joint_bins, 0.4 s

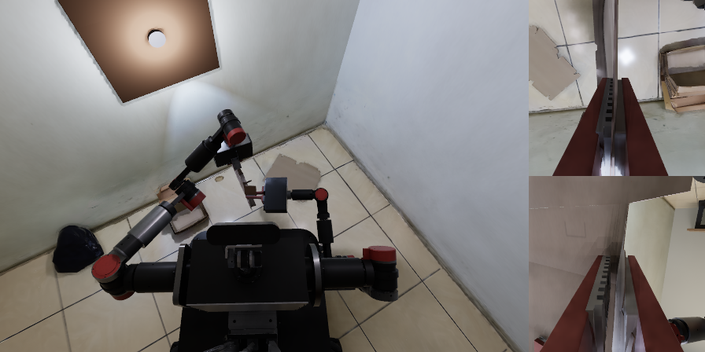R joints 115 -97 -93 -84 73 85 108, 351 16 439, 8 98 -17, -100 8 -5, 7. L joints -163 -120 128 -62 -37 129 95, 427 65 545, -1 0 -100, -35 94 0, 1. Camera -129 -40 1490, 48 -1 -88, -2 -100 0

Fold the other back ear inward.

152 123 121 161 134 142 124 22 125 133 136 128 116 124 181 0
